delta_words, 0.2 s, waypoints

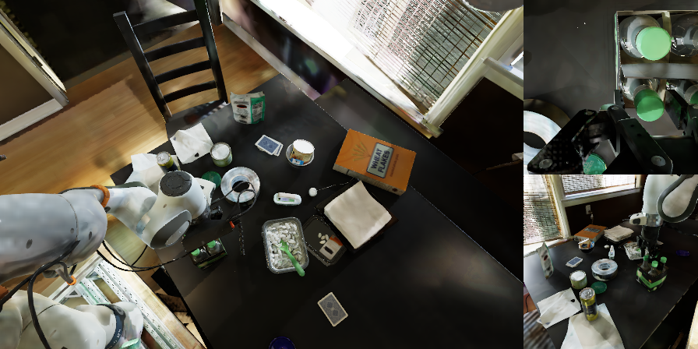R -194 904 261, 1 100 -1, -89 0 -46, 46. Camera 1065, -1 89 45, 100 1 0

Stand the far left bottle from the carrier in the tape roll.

R tipaway 0 close 35
